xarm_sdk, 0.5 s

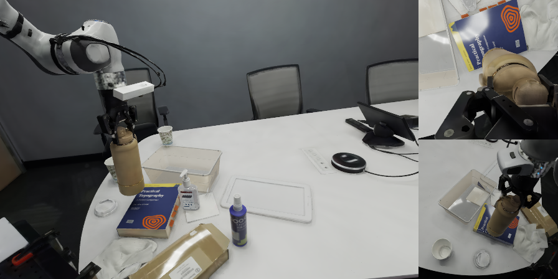R 503 88 328, -8 -1 -100, -99 -13 8, 65. Camera 118 -541 634, 72 52 -46, 54 -84 -10
arm.set_servo_cartesian([503.1, 87.5, 328.0, 175.3, 0.3, -82.4])
arm.set_gripper_position(633)

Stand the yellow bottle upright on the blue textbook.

arm.set_servo_cartesian([448.5, 45.3, 297.9, 176.4, -0.1, -83.0])
arm.set_gripper_position(248)
